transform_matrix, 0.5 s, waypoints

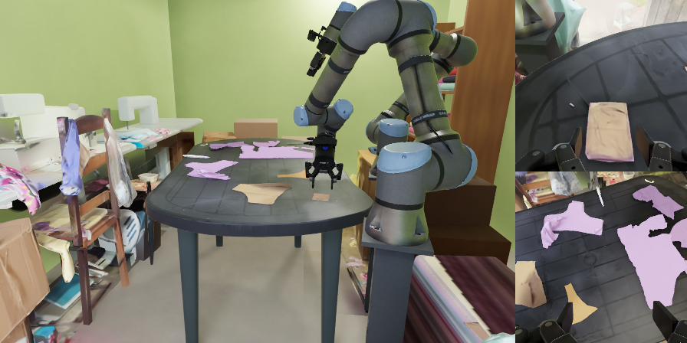R 370 -355 426, 48 2 -88, 3 -100 -1, 88. L 235 15 29, -8 73 -68, 99 10 -1, 64. Camera 71 1158 387, 33 -91 -26, -94 -34 0
right matrix: 0.877 0.026 0.479 0.370 0.017 -1.000 0.024 -0.355 0.480 -0.013 -0.877 0.426; gripper: 0.088
left matrix: -0.059 0.995 -0.081 0.235 0.679 0.100 0.727 0.015 0.732 -0.012 -0.681 0.029; gripper: 0.064

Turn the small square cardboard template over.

left matrix: -0.065 0.994 -0.085 0.237 0.679 0.106 0.726 0.013 0.731 -0.010 -0.682 0.003
